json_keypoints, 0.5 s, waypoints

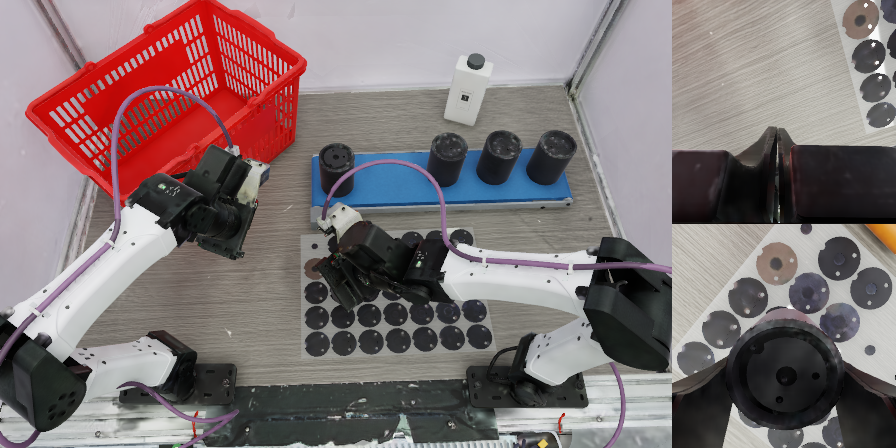R 174 -2 96, 47 47 -75, 70 -71 -1, 72. L 196 196 168, 38 -14 -91, -35 -94 -1, 0. Camera -201 4 945, 50 3 -87, 1 -100 -2
{"right": {"points": [117.9, -59.2, 185.6, 141.8, 30.3, 96.6, 206.4, -35.0, 95.6]}, "left": {"points": [150.1, 212.6, 277.3, 192.5, 186.9, 167.6, 199.5, 205.7, 167.7]}}

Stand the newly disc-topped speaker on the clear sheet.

{"right": {"points": [114.4, -66.4, 163.2, 139.6, 15.0, 69.4, 197.0, -42.8, 70.1]}, "left": {"points": [150.2, 212.5, 277.2, 192.5, 186.9, 167.4, 199.4, 205.7, 167.6]}}
